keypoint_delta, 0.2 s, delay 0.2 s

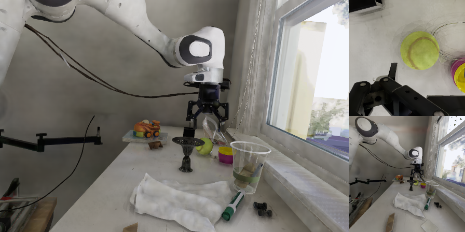R 129 148 762, 5 100 2, 93 -3 -36, 84. Camera 240, 1 14 99, 100 -8 0

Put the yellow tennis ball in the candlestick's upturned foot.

R503514509483496494493503495
